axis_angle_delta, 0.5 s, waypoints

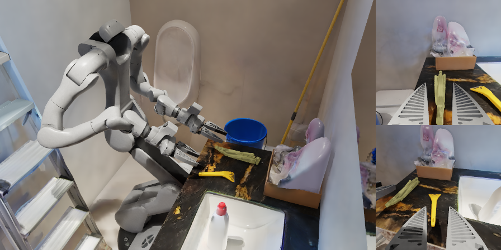R 447 -162 110, 82 20 -54, 24 -97 0, 49. L 511 54 100, 94 -3 -33, -3 -100 0, 57. Camera 803 -1230 1063, -28 78 -56, 94 34 0

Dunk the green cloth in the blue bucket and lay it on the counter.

right position: 0.0 0.0 0.0; rotation: -0.19 -0.64 -0.74 0.1; gripper: 5.0
left position: -2.5 0.4 1.5; rotation: 0.67 0.64 -0.38 0.4; gripper: 5.8
